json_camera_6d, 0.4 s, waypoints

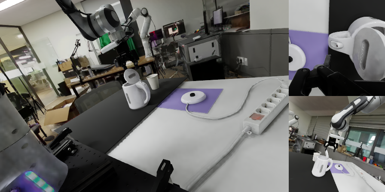R -69 -145 817, 38 88 28, -72 9 69, 88. Camera 391, -30 -88 -36
{"arm": {"position": [-0.069, -0.145, 0.817], "rotation": [-0.581, 0.467, -0.667, -0.719, 0.088, 0.689], "gripper": 0.088}}

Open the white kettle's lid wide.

{"arm": {"position": [-0.065, -0.152, 0.802], "rotation": [-0.575, 0.465, -0.673, -0.742, 0.050, 0.669], "gripper": 0.088}}
